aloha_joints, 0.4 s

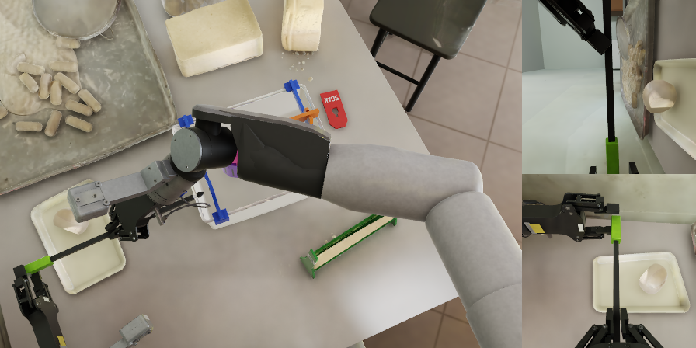R joints 69 10 -81 -66 38 30 45, 452 180 125, -2 69 -72, 100 4 1, 8. L joints 29 14 -9 -104 72 -2 13, 434 333 113, 100 7 0, 1 -2 -100, 40. Camera 181 27 968, 30 -12 -94, -38 -93 0
[0.506, 0.250, -0.153, -1.807, 1.262, -0.036, 0.229, 0.57, 1.197, 0.183, -1.411, -1.159, 0.659, 0.531, 0.778, 0.11]

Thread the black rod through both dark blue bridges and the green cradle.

[0.489, 0.252, -0.149, -1.798, 1.263, -0.034, 0.222, 0.42, 1.197, 0.183, -1.411, -1.159, 0.659, 0.531, 0.778, 0.00]
